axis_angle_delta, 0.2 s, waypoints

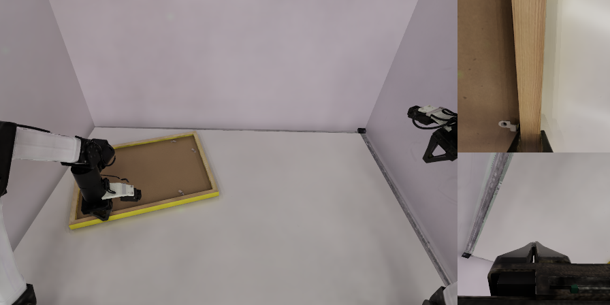R 327 -470 257, 28 17 -95, -50 87 1, 0. L 317 356 24, 0 1 -100, -95 -31 0, 15. Camera -168 3 688, 76 0 -65, 1 -100 1

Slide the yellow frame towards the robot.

right position: 0.0 0.0 0.0; rotation: -0.03 0.99 -0.15 0.5
left position: -3.3 -3.4 0.6; rotation: 0.00 0.03 1.00 12.3; gripper: 0.0
